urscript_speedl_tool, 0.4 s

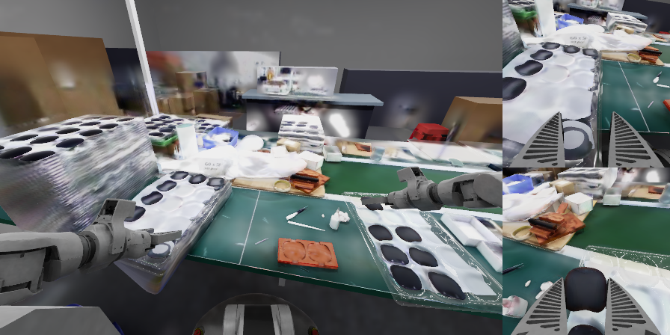R 489 519 633, -19 69 70, 98 9 18, 73. L -258 471 426, 22 64 74, 98 -11 -19, 84. Base. Camera 613, 0 50 87, 100 0 0

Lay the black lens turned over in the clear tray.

speedl(in_tool([-0.023, 0.026, 0.039, -0.08, -0.14, 0.11]), a=5) # right
rq_move(123) # right
speedl(in_tool([-0.030, -0.035, 0.003, 0.18, 0.00, 0.06]), a=5) # left
rq_move(73) # left
set_base([0.000, 0.000, 0.000])
